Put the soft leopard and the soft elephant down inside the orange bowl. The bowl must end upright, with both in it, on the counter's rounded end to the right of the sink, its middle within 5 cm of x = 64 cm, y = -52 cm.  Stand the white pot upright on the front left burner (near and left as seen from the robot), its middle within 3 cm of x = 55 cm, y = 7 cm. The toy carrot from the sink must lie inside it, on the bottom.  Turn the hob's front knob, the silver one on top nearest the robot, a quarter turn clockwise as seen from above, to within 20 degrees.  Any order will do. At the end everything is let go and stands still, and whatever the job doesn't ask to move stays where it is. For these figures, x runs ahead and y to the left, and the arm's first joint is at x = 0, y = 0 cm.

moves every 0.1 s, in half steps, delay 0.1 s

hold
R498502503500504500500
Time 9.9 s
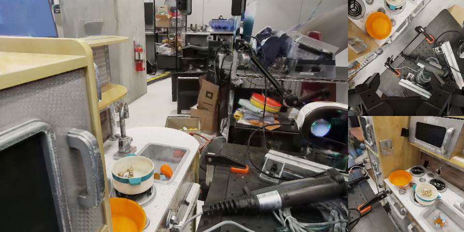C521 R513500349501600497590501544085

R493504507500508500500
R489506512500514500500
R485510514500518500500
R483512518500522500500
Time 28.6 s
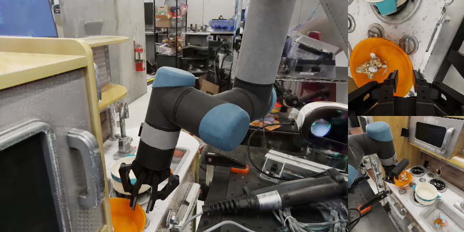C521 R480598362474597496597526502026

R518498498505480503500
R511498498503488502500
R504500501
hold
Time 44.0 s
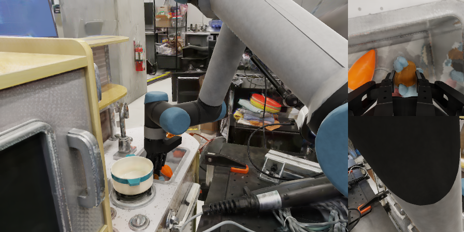C521 R480633437495600493451491413030

R503500499498500499470
hold
hold
hold
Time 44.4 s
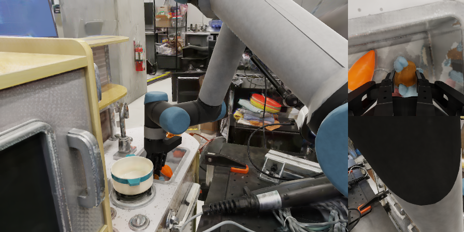C521 R480633437496600492451491413030

hold
R502486501
R503472502
R502450504
R503436507
R506422531509500494490
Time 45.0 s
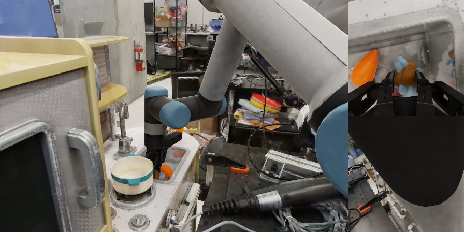C521 R481629437496600492451491413030

R510418553518500488490
R511414568524502483490
R508412569523502484490
R506412569523502484490
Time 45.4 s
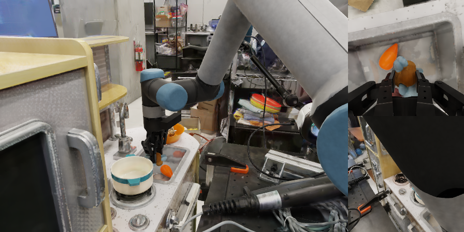C521 R483613446504600502450503413030

R506412569523502484490
R501442544517502490490
R498470520508500496490
R493494503
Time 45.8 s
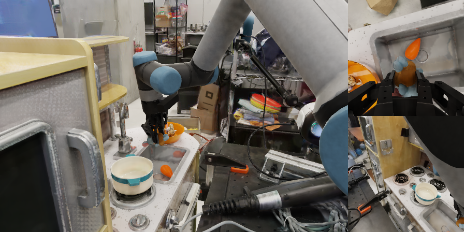C521 R484601456512598513450518415030

R494494501
R494494501
R497496501
R497496501
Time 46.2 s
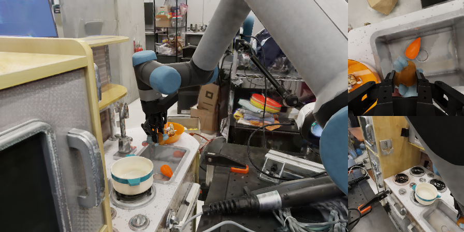C521 R484601456512598514451518415030

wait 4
R500500524504500498490
R505500584513502492490
R514500648524502483490
R526500685530502477490
R531498674530502477490
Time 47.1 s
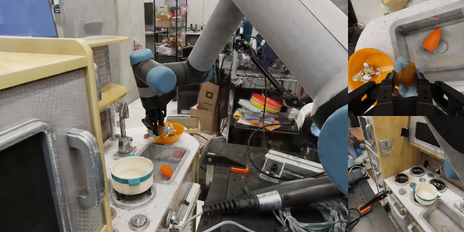C521 R484599474518595524452530418030

R528502621519504484490
R517506556508504491490
R510510514
R506512499
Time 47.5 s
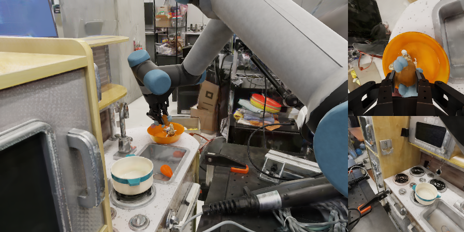C521 R487598494527590535454544423030

R507512497
R507512497
R504508498
R503506499
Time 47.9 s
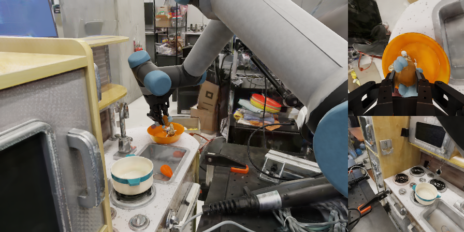C521 R488599494528590534454544423030

hold
hold
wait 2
R504500491
R509500472
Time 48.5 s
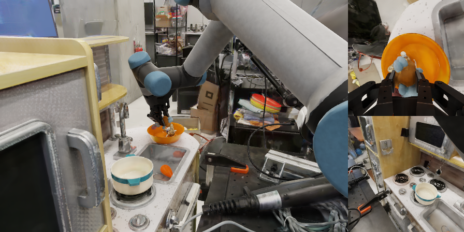C521 R488599494528590534454544423030

R511498466
R506494477
R499492494
R496492499
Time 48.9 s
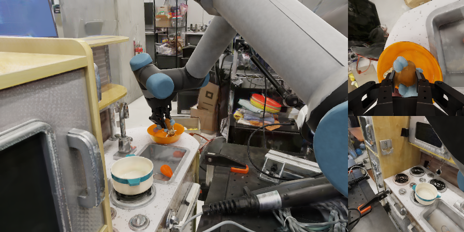C521 R490600489528590534454543423030

R496490499
R496492499
R496492499
R498494499
R498496499
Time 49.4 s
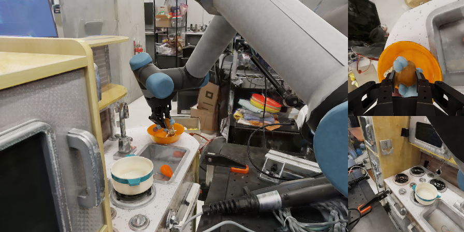C521 R490600489528590534454543423030

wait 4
R499510502
R499522502
R500534500
R500538500
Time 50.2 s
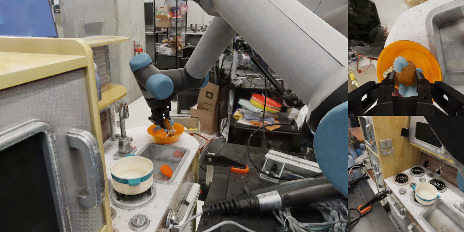C521 R490601489528590534454544423030

R500538500
R500540500500502500490
R499534497
R499530497
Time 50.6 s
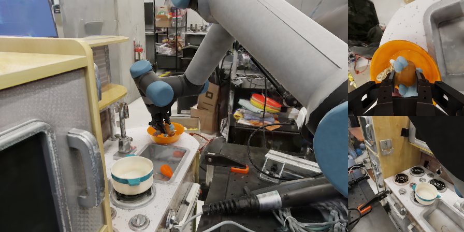C521 R490606489528590534453544423030

R500526500
R500524500
R500520500
R501516498
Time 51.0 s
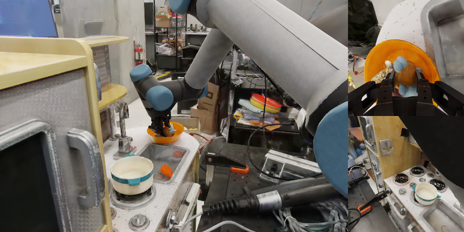C521 R490610489528590535453544424030

R501516498
R502514497497500501514
R502514497497500501514
R502512497497500501514
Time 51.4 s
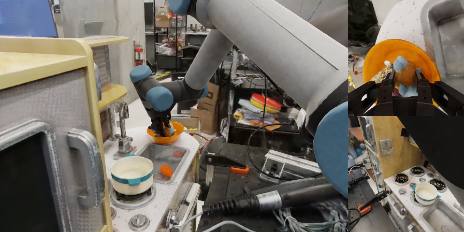C521 R489610489527590535453544424033

R502512497500500500509
R502512497
R501508498
R501504498
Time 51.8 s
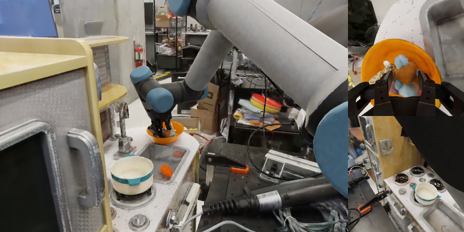C521 R489611489527590535453544424044

R500500500
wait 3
R497486498
R495474494
R492460490
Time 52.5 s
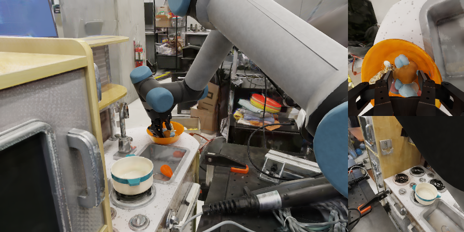C521 R489610489527590534453544423044

R490454490
R492436470497514508505
R494420449493528514505
R498438457494524513505
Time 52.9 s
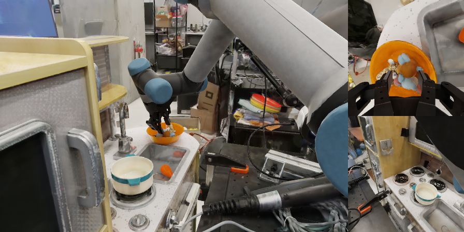C521 R488602485527591531448541425046

R497468483498510506500
R497492501
R499494502
R500494500
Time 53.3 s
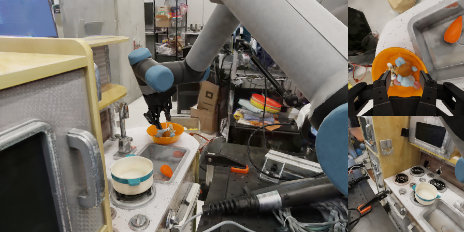C521 R488597481526593527441537428049

R500494500
R500494500
R499496502
hold
hold
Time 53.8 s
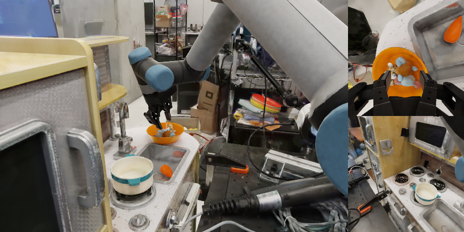C521 R488597481525593528441538429049

hold
R499512484498504503500
R495544443492518512500
R496580390488536521500
R496596354483550525500
R499586354482548522500
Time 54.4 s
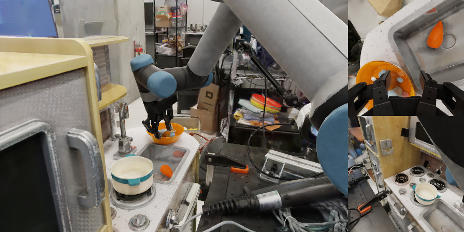C521 R488606469521596519428529436049

R498558394487536515500
R499526448494516508500
R499506487
hold
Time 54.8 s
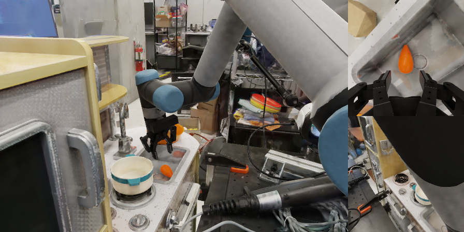C521 R488616452515598509415518450049

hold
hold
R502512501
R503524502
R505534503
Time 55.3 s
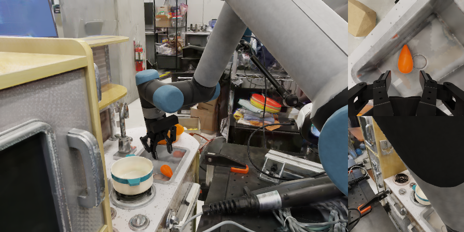C521 R488616452515598509415517450049

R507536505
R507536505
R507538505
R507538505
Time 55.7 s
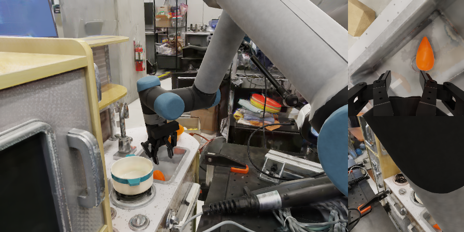C521 R488621452515598509415517450049

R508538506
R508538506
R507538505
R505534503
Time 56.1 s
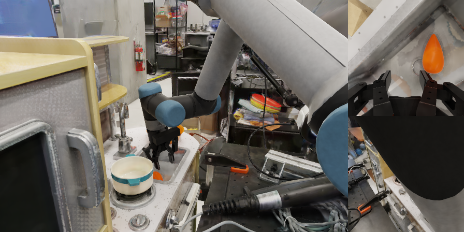C521 R489627453515598509415517450049

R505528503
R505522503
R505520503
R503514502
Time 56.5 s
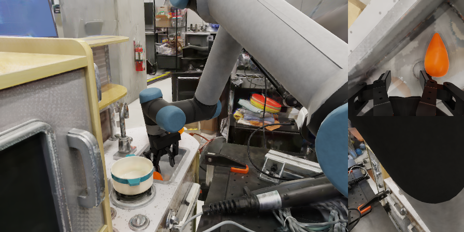C521 R490631453515598509415517450049

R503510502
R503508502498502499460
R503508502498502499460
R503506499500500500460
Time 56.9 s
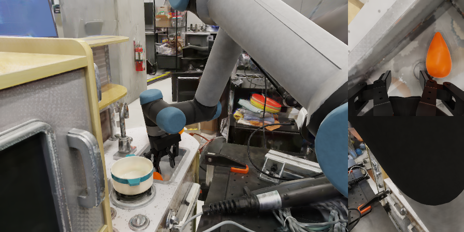C521 R490632454515598509415517450048

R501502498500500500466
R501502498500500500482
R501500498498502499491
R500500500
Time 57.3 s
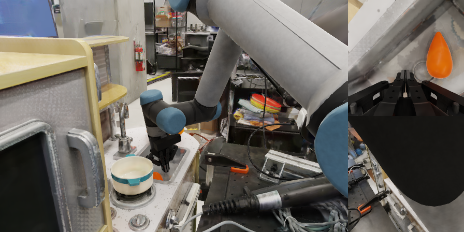C521 R490633454515598509415517450001

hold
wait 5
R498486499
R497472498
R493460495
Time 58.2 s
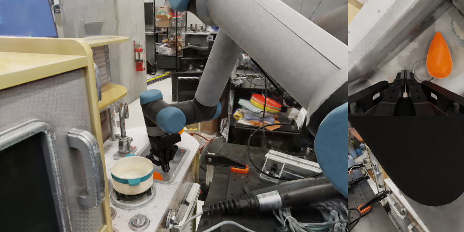C521 R490633454515598508415517451001

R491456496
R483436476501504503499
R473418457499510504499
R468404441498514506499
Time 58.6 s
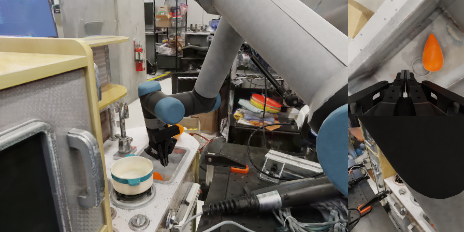C521 R489625453515599508414517451001

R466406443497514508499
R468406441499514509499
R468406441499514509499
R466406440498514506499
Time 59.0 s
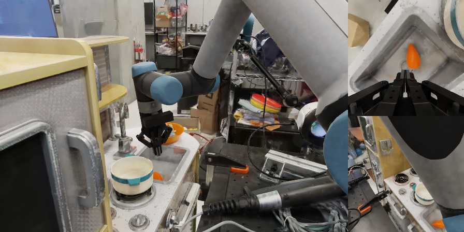C521 R483607441511599505409512460001

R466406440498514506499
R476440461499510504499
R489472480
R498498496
